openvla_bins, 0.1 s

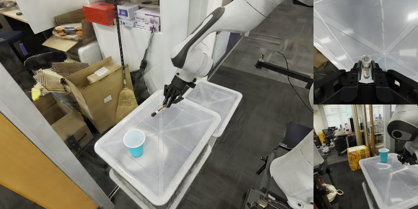R 54 -6 872, -45 81 38, 58 59 -56, 17. Camera 722, -5 -72 -70

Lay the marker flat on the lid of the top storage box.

132 130 139 123 129 136 0
